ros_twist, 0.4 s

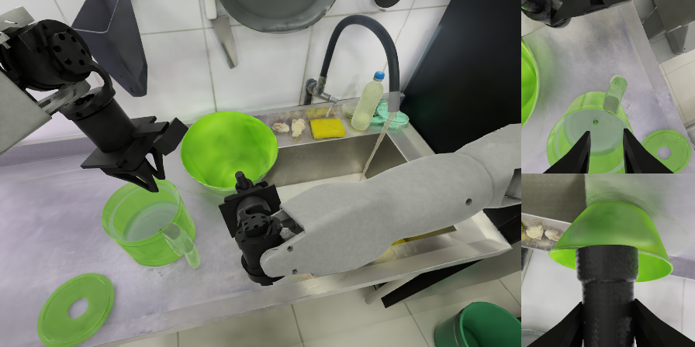R 461 9 205, 79 -2 -61, -12 98 -18, 37. L 454 164 306, -17 -26 -95, -90 42 5, 26. Base. Head -12 52. Camera 172 47 652, 60 -13 -79, -20 -98 1

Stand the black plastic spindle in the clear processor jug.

right_twist: {linear: {x: 0.000, y: 0.000, z: 0.000}, angular: {x: 0.00, y: 0.00, z: 0.00}}
right_gripper: {position: 0.033}
left_twist: {linear: {x: 0.050, y: -0.133, z: 0.044}, angular: {x: -0.15, y: 0.02, z: -0.10}}
left_gripper: {position: 0.025}
cmd_vel: {linear: {x: 0.000, y: 0.000}, angular: {z: 0.000}}
head: {pan: 0.00, tilt: 0.00}
